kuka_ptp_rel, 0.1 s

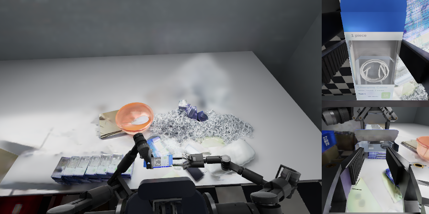R joints -64 41 31 -101 140 38 -101, 376 -91 210, 9 98 -17, 100 -9 1, 37. L joints -118 -111 140 -107 -21 131 -154, 389 60 183, -1 -18 -98, 100 -7 0, 69. Camera -88 20 1280, 67 -3 -74, -6 -100 -1

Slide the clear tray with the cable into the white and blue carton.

R: PTP_REL {A1 0.06, A2 0.18, A3 -0.08, A4 0.09, A5 -0.11, A6 -0.09, A7 0.07}
L: GRIP(62.8)
